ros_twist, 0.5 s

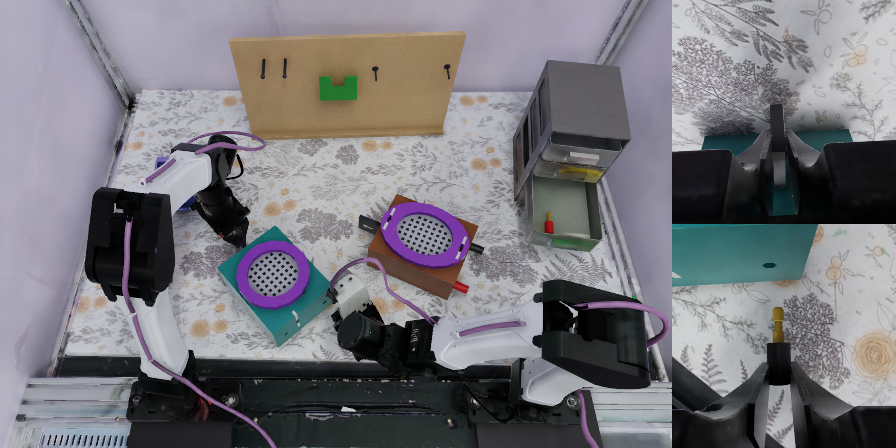R 132 5 38, 59 48 -65, 63 -78 0, 16. L 320 240 44, 3 2 -100, 67 -75 0, 10. Camera -173 12 972, 50 2 -87, 1 -100 -2

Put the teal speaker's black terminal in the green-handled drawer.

right_twist: {linear: {x: 0.030, y: -0.079, z: 0.147}, angular: {x: -0.05, y: 0.04, z: -0.12}}
right_gripper: {position: 0.000}
left_twist: {linear: {x: 0.000, y: 0.000, z: -0.001}, angular: {x: 0.00, y: 0.00, z: 0.00}}
left_gripper: {position: 0.000}
